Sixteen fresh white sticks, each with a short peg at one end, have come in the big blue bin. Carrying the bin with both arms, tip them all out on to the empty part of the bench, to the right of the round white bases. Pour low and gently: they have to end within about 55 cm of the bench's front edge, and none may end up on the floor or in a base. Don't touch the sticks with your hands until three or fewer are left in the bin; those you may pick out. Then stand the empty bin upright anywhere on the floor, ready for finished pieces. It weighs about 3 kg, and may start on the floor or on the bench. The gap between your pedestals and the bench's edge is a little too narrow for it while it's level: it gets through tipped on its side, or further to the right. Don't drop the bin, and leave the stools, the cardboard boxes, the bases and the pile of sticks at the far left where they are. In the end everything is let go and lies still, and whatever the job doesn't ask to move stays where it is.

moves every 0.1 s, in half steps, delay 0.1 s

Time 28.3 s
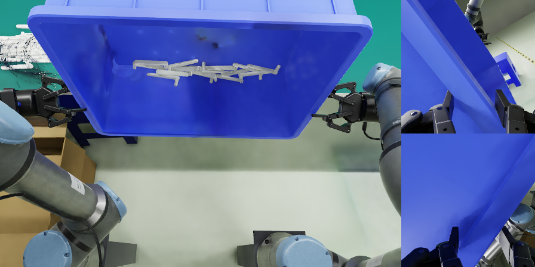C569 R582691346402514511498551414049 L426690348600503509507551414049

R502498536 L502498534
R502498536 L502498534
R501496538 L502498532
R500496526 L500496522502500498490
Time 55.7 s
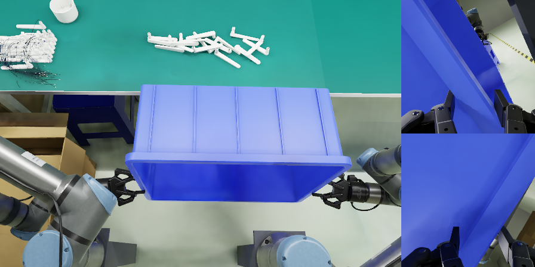C569 R612787306402514512496549413047 L456786307600503509507548413046

R515528493 L520528497
R515528493 L520528497
R515528493 L520526495
R514528495 L520526497
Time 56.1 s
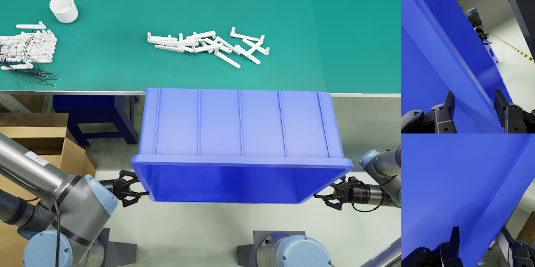C569 R615792305402514512497548413047 L459791307600503509507548412046

R514528495498500500490 L520526497498500498490
R508520495 L514518497
R508520495 L514518497
R508524495498498502490 L514520497498500500490
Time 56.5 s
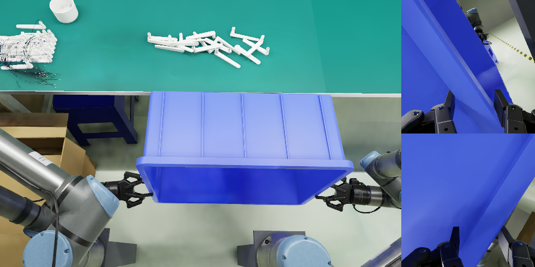C569 R617795305402515512496548412047 L461795307600503509507547412046

R515532493 L518526497
R513530493 L518528495
R515530493498500502490 L520528497498500500490
R512530495 L518528497
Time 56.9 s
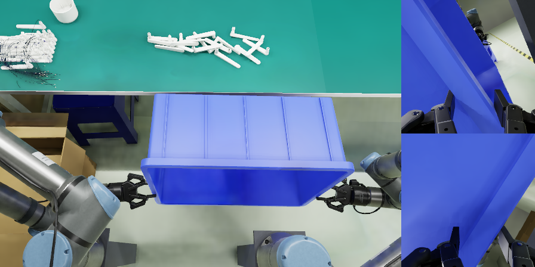C569 R620801305402515511497547412047 L464800306600503509507546412046

R513530493496500502490 L518528497496500500490
R513528493 L518528495
R508520495 L514518497
R506520494 L514518497
